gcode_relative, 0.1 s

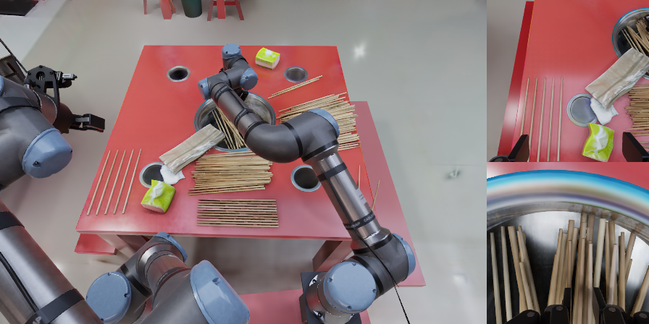R 844 -23 -9, 0 0 -100, 31 -95 0, 23. L 378 361 419, 47 -1 -88, -2 -100 0, 88. Camera -116 -46 989, 54 -1 -84, -4 -100 -2

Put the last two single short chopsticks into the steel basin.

T1 G91 G1 X-0.8 Y-0.9 Z13.1 A0.0 B0.0 C0.0 S63.2
T2 G91 G1 X0.0 Y0.0 Z0.0 A0.0 B0.0 C0.0 S87.6
